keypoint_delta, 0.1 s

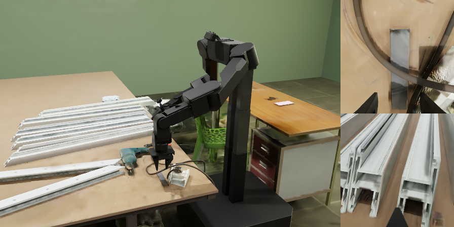R -115 805 2108, -75 34 -56, -60 0 80, 0. L -39 754 1357, -2 100 9, 95 -1 31, 41. Camera 820, 0 34 94, 100 0 0

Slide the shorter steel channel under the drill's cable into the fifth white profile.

R500500504499501501499500501 L500502500504501501495500498
